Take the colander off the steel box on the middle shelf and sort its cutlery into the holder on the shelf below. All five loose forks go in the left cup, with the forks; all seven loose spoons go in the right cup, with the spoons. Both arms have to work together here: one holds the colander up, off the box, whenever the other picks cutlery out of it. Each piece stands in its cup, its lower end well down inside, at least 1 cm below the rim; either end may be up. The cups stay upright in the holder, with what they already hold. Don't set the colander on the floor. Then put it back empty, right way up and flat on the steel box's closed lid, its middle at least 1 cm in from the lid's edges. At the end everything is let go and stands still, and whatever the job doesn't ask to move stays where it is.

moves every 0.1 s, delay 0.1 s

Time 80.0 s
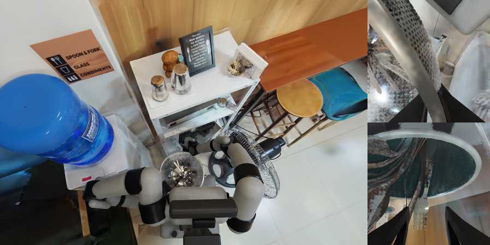C569 R502809351494578562400491501041e552699300 L472806265519591536426537445012e411695253

hold
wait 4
R500497504500501503500
R499494507499502507500
R500490510497504511500
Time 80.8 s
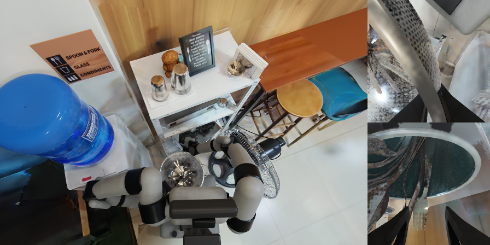C569 R502809352492578562401489502041e553699300 L472806265519591536426537445012e411695253

R501489510495504513500
R505487509493503515500
R510484509492503517500
R521485495486500516500
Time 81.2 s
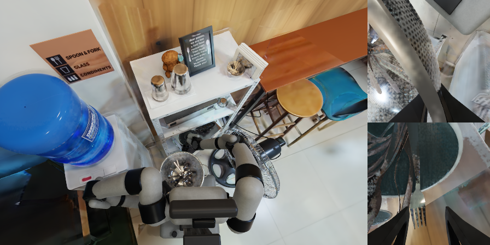C569 R502805355479581555405469508041e559697300 L472806265519591536426537445012e411695253

R528487480481497514500
R528485466478495507515
R523482457477494502515
R508476451477494500508
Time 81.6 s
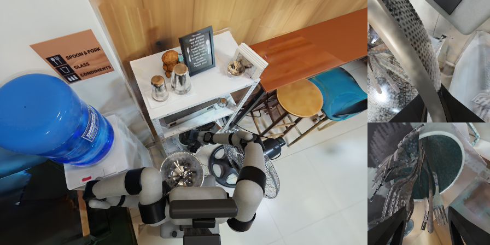C569 R512801344465589529410459515051e572688300 L472806265519591536426537445012e411695253

R500474447475497497500
R490471446475500496500
R486468449476502496500e510481496
R480470447476504496500e508488497
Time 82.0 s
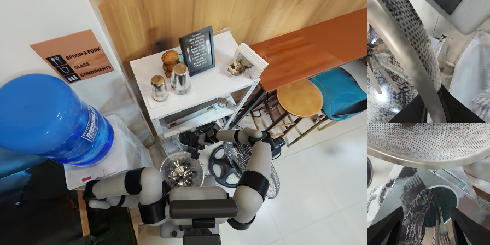C569 R511791321469595494408471525055e576677299 L472806265519591536426537445012e411695253

R477473448477507496500
R475483448479507496500
R475490452482507495500
R480503457486506495500
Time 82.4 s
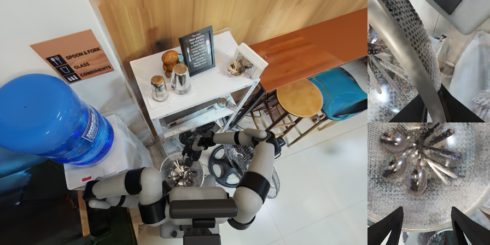C569 R505782300474591468410489541055e578675298 L472806265519591536426537445012e411695253

R480510457489504497500
R487515465492503498500
R492516469494502498500
R495509483497501499500
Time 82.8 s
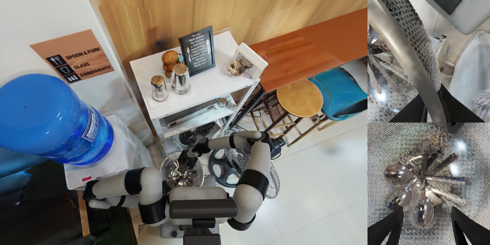C569 R499786288476588459412498548055e576680299 L472806265519591536426537445012e411695253

R495502491
R497499497
R497499498
R497499498
R497499498
R498499498
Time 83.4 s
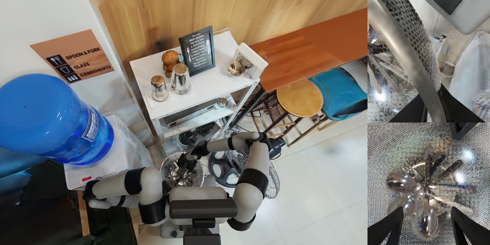C569 R499788285476587457412500548055e575682299 L472806265519591536426537445011e411695253

hold
hold
hold
hold
R499511496500501500463
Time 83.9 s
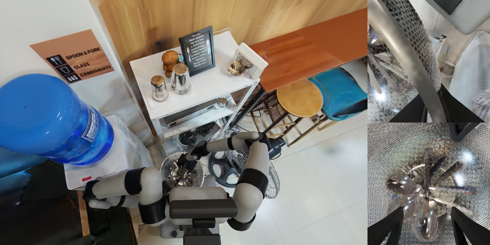C569 R498788285476587457413500548055e575683299 L472806265519591536426537445011e411695253

R498523493500502500463
R498533491500502499477
R497535491500502500500
R497528494
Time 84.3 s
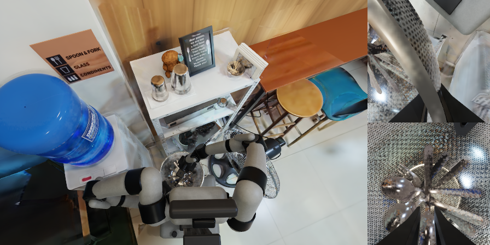C569 R498797283475587458414500551016e573689299 L472806265519591536426537445011e411695253

R499523495
R499512498
R498504499
hold
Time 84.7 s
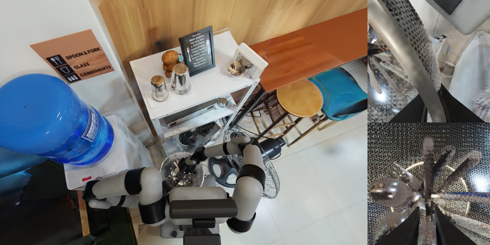C569 R498804282475587458415501553017e571695298 L472806265519591536426537445011e411695253

hold
hold
hold
hold
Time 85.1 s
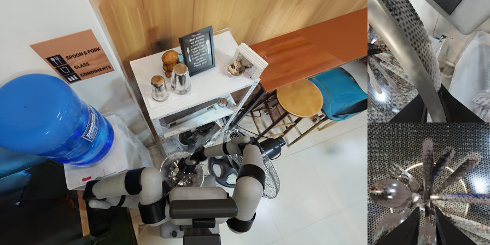C569 R497805281475587458415500552017e571696298 L472806265519591536426537445011e411695253

hold
hold
R500502500
R500505499
R500507499
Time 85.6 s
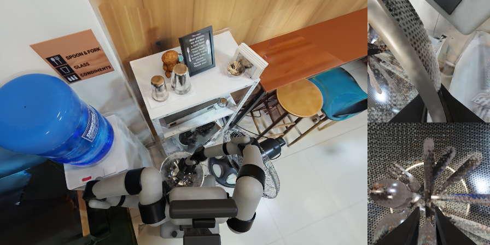C569 R498805281475587458414500552017e570696298 L472806265519591536426537445011e411695253

R499508499
R499507500
R499506500
R500504500
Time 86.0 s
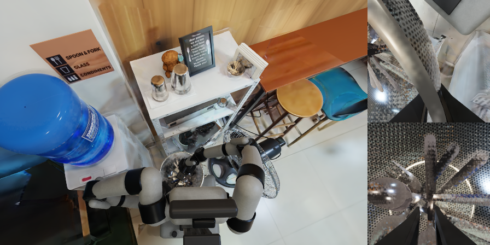C569 R497808280475587458414500551017e570698297 L471806265519592535425537444011e411695253

R501504501 L502499501
R501503502500501499482 L502499502
R501502502500501499482 L502498502
R503502501500501499494 L502498502
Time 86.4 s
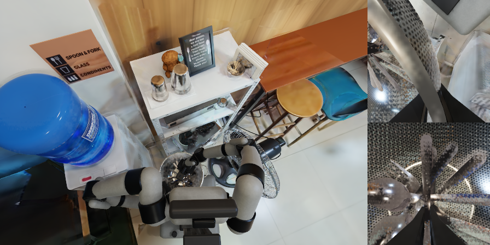C569 R497809280475587457414500551005e569699297 L471806264518592535425536444011e411695253

R502502502500501499495 L502498502
R503502501500501499495 L502498502
R502497501 L502499502
R502492501 L502499501
R501486502 L502499501
R500482500
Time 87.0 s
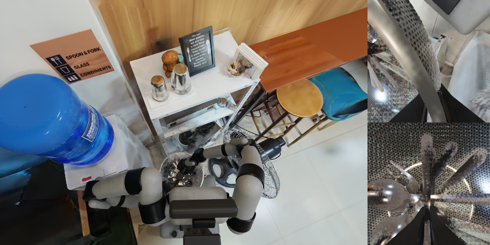C569 R496808280474587458415500552005e569699297 L472806265519591536426537444011e411695253

R501487501 L498502499
R501494501 L497502498
R502497500 L498502498
R501497500 L497502498
